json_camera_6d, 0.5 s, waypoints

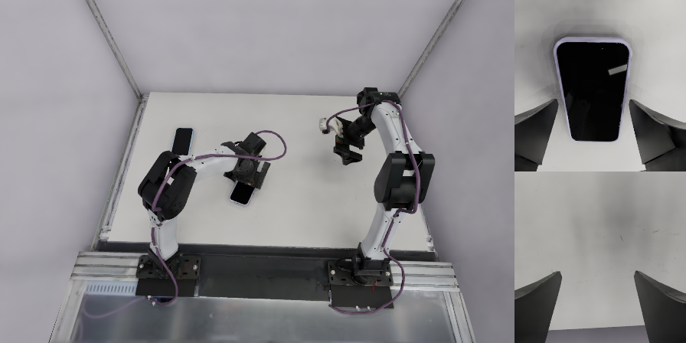R 301 -71 973, -39 41 83, 13 -86 49, 90. L -39 39 1039, 14 20 97, 92 33 -20, 89. Camera 949, 0 -49 -87
{"right": {"position": [0.301, -0.071, 0.973], "rotation": [-0.913, -0.296, -0.281, 0.129, -0.863, 0.488], "gripper": 0.090}, "left": {"position": [-0.039, 0.039, 1.039], "rotation": [0.360, -0.923, 0.140, 0.922, 0.329, -0.204], "gripper": 0.089}}

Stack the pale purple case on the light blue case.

{"right": {"position": [0.301, -0.071, 0.973], "rotation": [-0.913, -0.296, -0.281, 0.129, -0.863, 0.489], "gripper": 0.090}, "left": {"position": [-0.042, 0.045, 1.046], "rotation": [0.362, -0.917, 0.166, 0.924, 0.330, -0.192], "gripper": 0.054}}
